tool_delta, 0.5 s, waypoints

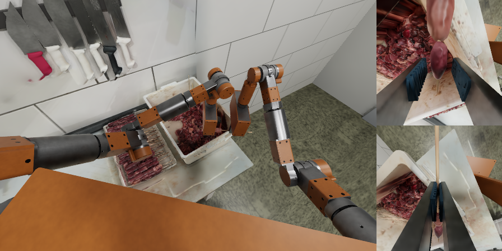R 198 595 405, 0 100 0, -9 0 -100, 2. L 86 604 414, 0 100 -1, -5 -1 -100, 35. Base. Head 12 54. Camera 810, 1 81 58, 100 -1 0

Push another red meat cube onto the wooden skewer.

R498500499500500499498 L499498484500499500505 B500500500 E499500
